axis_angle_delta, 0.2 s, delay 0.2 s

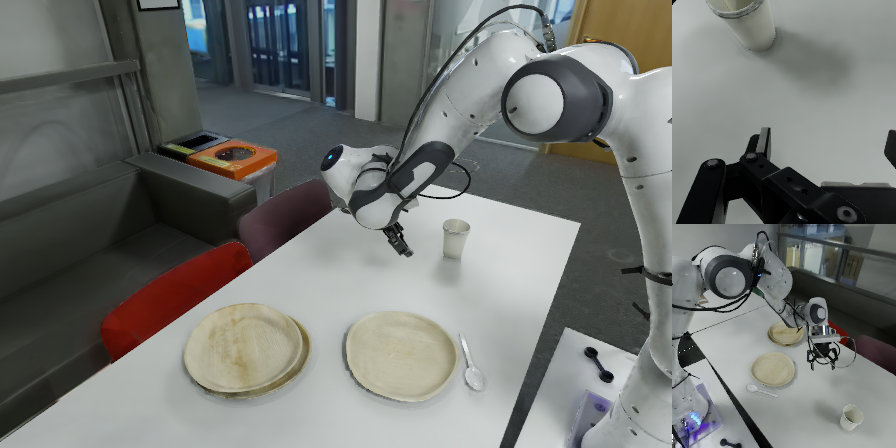R 557 -238 126, -29 -55 -78, -73 66 -19, 88. Camera 131 591 727, 53 -67 -51, -78 -62 0

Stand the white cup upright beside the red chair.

position: -0.3 -5.7 -0.1; rotation: 0.15 0.99 -0.05 5.8
